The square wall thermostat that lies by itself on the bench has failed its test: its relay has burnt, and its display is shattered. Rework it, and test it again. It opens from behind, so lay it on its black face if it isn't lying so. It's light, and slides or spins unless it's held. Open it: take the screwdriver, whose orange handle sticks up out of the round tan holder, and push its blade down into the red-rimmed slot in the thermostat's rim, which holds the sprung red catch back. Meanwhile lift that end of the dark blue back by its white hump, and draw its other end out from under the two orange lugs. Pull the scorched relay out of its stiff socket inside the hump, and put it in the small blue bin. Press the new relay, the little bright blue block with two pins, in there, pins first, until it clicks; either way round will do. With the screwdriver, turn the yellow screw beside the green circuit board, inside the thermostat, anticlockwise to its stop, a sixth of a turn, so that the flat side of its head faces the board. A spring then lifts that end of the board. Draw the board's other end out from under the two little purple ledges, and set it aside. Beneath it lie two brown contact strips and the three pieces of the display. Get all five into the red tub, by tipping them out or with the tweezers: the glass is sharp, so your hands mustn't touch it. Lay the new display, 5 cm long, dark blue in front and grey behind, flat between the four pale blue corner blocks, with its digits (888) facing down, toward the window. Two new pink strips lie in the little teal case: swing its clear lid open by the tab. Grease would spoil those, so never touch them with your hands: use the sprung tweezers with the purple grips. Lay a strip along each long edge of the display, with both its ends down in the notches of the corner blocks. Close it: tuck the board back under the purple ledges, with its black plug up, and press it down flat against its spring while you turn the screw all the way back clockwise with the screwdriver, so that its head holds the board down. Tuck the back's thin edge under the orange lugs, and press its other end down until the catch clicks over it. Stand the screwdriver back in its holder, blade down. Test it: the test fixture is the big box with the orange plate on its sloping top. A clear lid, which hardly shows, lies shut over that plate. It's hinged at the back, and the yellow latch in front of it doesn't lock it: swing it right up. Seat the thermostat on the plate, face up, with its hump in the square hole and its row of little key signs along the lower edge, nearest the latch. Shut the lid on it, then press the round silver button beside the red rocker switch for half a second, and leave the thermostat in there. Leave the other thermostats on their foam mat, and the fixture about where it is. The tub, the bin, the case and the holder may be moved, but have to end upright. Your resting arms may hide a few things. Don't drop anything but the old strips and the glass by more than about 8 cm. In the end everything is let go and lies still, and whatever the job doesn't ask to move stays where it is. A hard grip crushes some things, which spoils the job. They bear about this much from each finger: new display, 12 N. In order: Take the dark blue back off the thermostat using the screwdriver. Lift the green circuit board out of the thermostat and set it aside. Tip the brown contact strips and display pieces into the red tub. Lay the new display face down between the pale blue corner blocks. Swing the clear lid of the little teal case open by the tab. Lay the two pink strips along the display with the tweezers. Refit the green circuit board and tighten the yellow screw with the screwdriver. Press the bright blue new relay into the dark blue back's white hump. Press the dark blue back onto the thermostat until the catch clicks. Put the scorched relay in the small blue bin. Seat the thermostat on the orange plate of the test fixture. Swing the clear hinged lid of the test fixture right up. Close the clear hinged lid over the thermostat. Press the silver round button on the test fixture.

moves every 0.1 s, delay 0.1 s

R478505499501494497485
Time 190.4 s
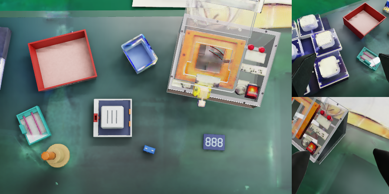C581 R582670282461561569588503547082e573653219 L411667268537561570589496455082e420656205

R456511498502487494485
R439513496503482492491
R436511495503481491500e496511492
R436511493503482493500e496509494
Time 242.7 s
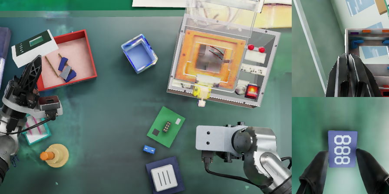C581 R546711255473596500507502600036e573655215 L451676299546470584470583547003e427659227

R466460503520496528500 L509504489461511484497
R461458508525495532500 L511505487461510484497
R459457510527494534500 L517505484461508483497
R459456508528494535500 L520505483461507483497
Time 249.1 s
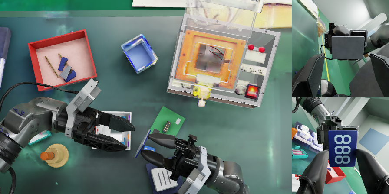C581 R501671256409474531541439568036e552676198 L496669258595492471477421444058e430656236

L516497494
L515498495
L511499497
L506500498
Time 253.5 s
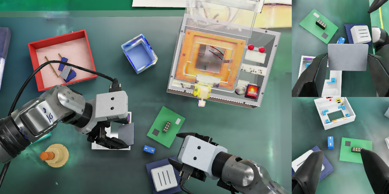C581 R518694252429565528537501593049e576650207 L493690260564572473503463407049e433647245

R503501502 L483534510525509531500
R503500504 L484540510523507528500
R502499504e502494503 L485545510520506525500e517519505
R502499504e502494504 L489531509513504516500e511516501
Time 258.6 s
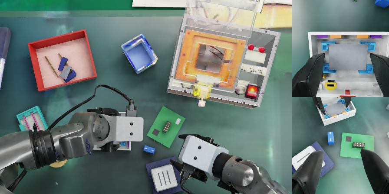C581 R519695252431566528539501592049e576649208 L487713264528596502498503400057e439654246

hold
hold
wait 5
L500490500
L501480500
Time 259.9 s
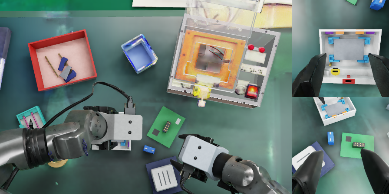C581 R519695252431566528539501592049e576649208 L486704264527596503498504400054e436649246

L442486514497496489500
L447491515498496485500
L444497515502489483500
L441500513505484481500
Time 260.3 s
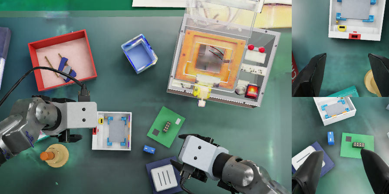C581 R519695252431566528539501592049e576649208 L465701268537593500506498400054e424642236

L441501502507480481500
L442500497508478482500e488500466
L441498489509478485500e491500468
L441495488510478487500
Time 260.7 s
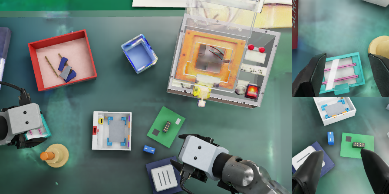C581 R519695252431566528539501592049e576649208 L444705265553584512529496404054e418640224

L459490497509486492500
L479491503506493496500
L493494505503497499500
L496498502
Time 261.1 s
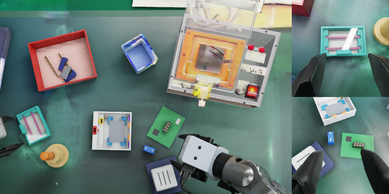C581 R519695252431566528539501592049e576649208 L433703264558577525541498409054e416641219

L496498501
L495499501
L496499500
L497500500
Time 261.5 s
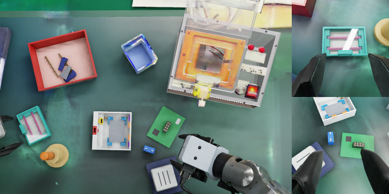C581 R519695252431566528539501592049e576649208 L432703264558577526543499410054e416641219

hold
hold
hold
L500503500500500501478
L501506501500499501478
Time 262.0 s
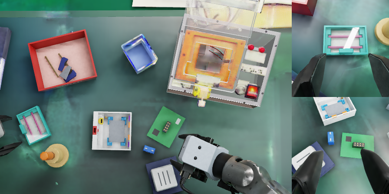C581 R519695252431566528539501592049e576649208 L432703264558577527543499410050e416641219

L504512503500499501488
L508516503
L507515503
L504511501
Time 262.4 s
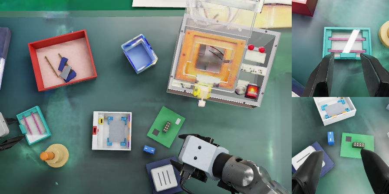C581 R519695252431566528539501592049e576649208 L434706265558577528545499411033e417643219

L502507500
L501504499
L501502500
L501502500
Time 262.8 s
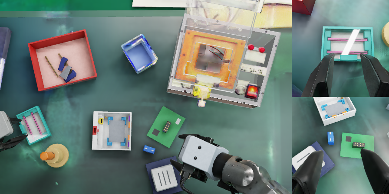C581 R519695252431566528539501592049e576649208 L434708266557577528545499411033e417645220

L501502500
L501502499
hold
hold
hold
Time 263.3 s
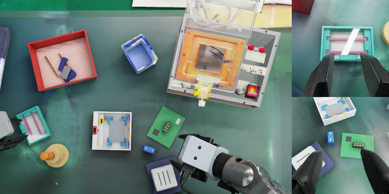C581 R519695252431566528539501592049e576649208 L434708265557577528545499410033e417645220

hold
L500500500500500500478
L500500500500500500478
L500500500500500500488
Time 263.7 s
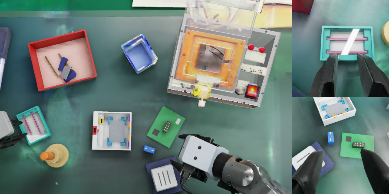C581 R519695252431566528539501592049e576649208 L434708265557578528544499410023e417645220

L500500500500500500490
L500500500500500500490
L500500500500500500490
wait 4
L501494501495500509490
L502489502490500518490
L505487500486500525490
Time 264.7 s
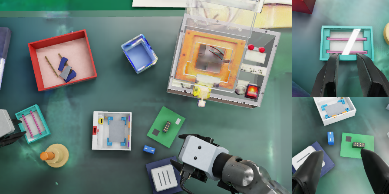C581 R519695252431566528539501592049e576649208 L434707267552581526545500411022e417643221

L507491497484500526490
L505493496483500527490
L503494496483499528490
L504495496483499528490
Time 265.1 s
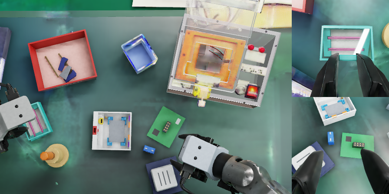C581 R519695252431566528539501592049e576649208 L437702268525596512544500410022e418636225

L502494497484499529490
L501495499485498530490
L500496499485498530490
L497498498490498520490
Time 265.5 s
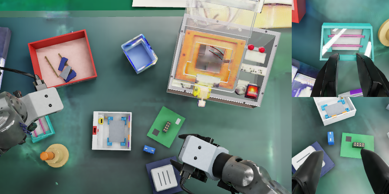C581 R519695252431566528539501592049e576649208 L441701268493600496542499409022e424639237

L492499497495497511490
L493500498499498504490
L499499502
L500499502
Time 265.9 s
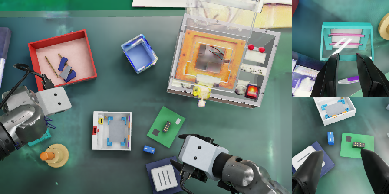C581 R519695252431566528539501592049e576649208 L439701267479597489544499410022e428640242

L501499503
L501499503
L500499502
L500499502
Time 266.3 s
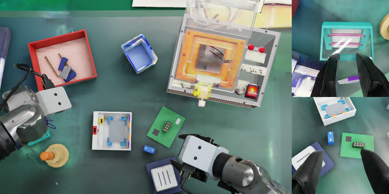C581 R519695252431566528539501592049e576649208 L439701268479597489543499410022e428640243

hold
hold
hold
hold
L500500500500500500514
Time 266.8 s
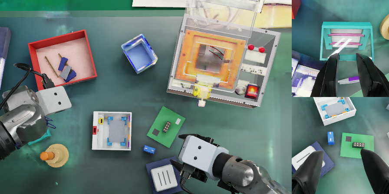C581 R519695252431566528539501592049e576649208 L439700268479597490543500410022e428640243

L500499500500500500512
L500499500500499500509
hold
hold
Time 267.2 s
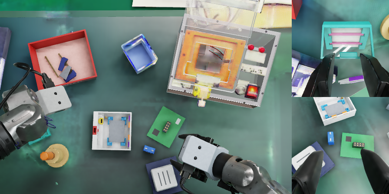C581 R519695252431566528539501592049e576649208 L439700268479597490543500410033e428640243

hold
L500485499500500497500
L499469499500501493500
L498454498500503483500
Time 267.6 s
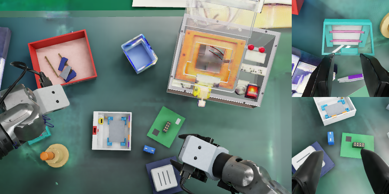C581 R519695252431566528539501592049e576649208 L438697269480598491545501411033e427637241

L499451495498505475500
L497457497501506468500
L498465501505507465500
L497483503510506465500
